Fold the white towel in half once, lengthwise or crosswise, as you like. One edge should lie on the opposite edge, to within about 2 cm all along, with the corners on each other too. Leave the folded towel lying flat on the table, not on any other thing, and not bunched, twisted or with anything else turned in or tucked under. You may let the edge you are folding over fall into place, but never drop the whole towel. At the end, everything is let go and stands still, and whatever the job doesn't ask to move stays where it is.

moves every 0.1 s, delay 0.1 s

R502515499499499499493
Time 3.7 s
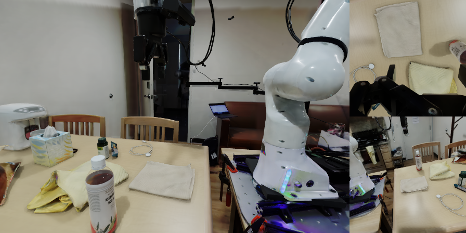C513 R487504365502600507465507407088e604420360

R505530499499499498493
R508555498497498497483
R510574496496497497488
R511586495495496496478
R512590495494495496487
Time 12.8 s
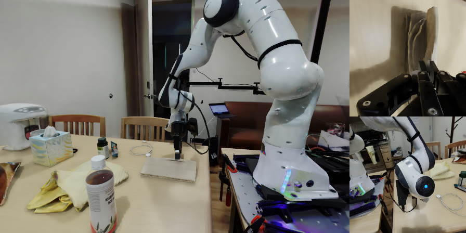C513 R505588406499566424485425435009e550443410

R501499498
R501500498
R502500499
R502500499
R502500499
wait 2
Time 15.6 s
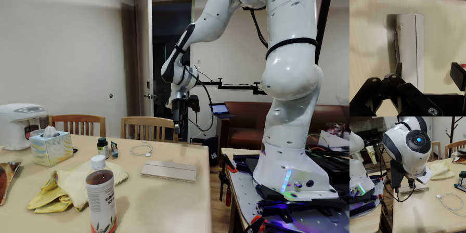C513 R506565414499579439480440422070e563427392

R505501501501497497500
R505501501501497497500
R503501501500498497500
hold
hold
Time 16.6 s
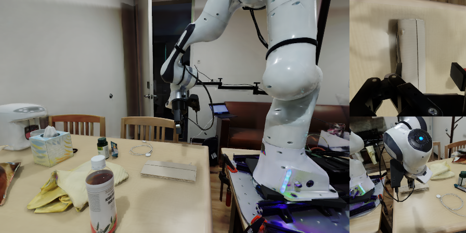C513 R507564414503580440481441421070e563427392

R499502500
R500502500
hold
hold
hold
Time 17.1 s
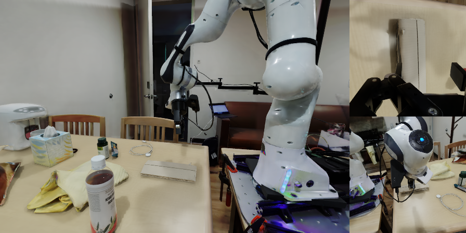C513 R507565414503579439480441422070e563427393

hold
hold
hold
hold
hold
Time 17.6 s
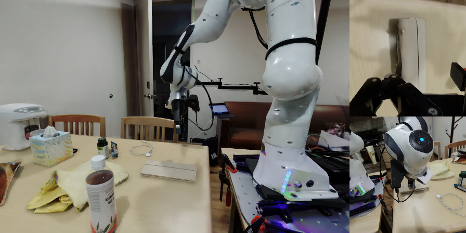C513 R507565414503579439480441422070e563427393

hold
hold
hold
hold
hold
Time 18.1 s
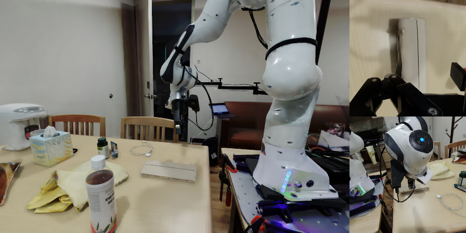C513 R507565414503579439480441422070e563427393

hold
hold
hold
hold
hold
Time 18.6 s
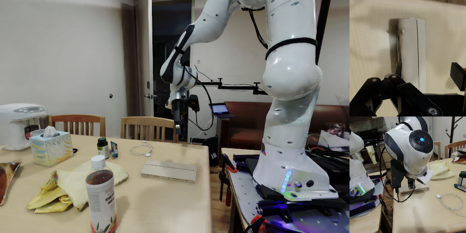C513 R507565414503579439480441422070e563427393

done
